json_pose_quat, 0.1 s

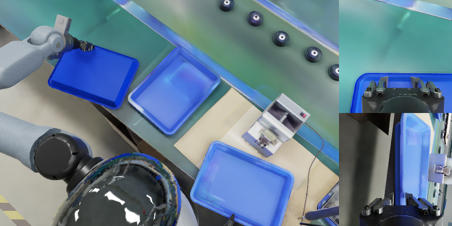R 176 -246 25, 88 7 -47, 46 14 88, 24. L 349 643 34, 48 16 -87, 33 -94 1, 49. Camera 80 -36 1093, 23 19 -95, 64 -77 0
{"right": {"position": [0.176, -0.246, 0.025], "rotation": [0.368, 0.547, 0.660, 0.361], "gripper": 0.024}, "left": {"position": [0.349, 0.643, 0.034], "rotation": [0.039, -0.952, -0.162, -0.256], "gripper": 0.049}}

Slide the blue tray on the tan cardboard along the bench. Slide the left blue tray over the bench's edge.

{"right": {"position": [0.178, -0.244, 0.028], "rotation": [0.392, 0.567, 0.643, 0.334], "gripper": 0.021}, "left": {"position": [0.347, 0.642, 0.041], "rotation": [0.043, -0.956, -0.166, -0.237]}}
